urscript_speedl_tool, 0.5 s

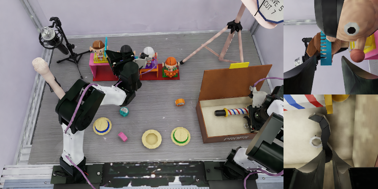R 438 928 344, 1 97 24, 100 -1 0, 12. L -168 757 620, -42 0 91, -3 100 -2, 41. Camera 957, -3 87 49, 100 4 0

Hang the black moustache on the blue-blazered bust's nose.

speedl(in_tool([0.041, 0.009, -0.099, -0.33, 0.49, -0.09]), a=5) # right
rq_move(255) # right
speedl(in_tool([-0.041, 0.012, -0.094, -0.26, -0.05, -0.26]), a=5) # left
rq_move(130) # left
